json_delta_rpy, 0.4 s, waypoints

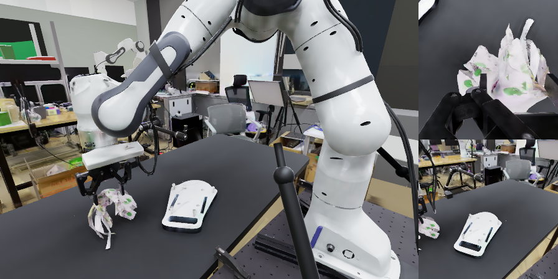R 476 397 124, 0 0 -100, 1 100 0, 65. Camera -94 534 485, 68 -65 -33, -69 -72 0

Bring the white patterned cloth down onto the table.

{"arm": {"position": {"x": 2.2, "y": -3.0, "z": 0.9}, "rotation": {"roll": -0.2, "pitch": -0.1, "yaw": -0.1}, "grip": 0.31}}
